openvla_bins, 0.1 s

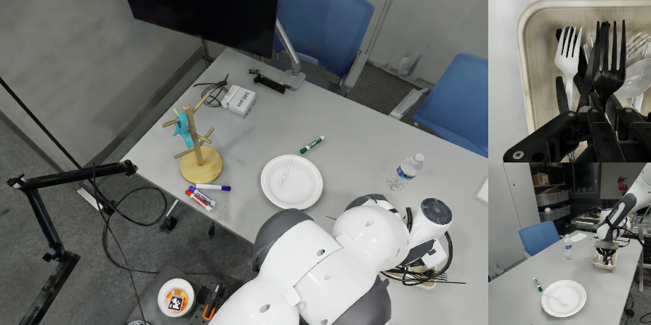R 473 291 1011, 11 53 84, 33 -82 47, 13. Camera 1068, 0 -50 -87

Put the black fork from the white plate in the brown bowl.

128 128 128 128 128 128 0
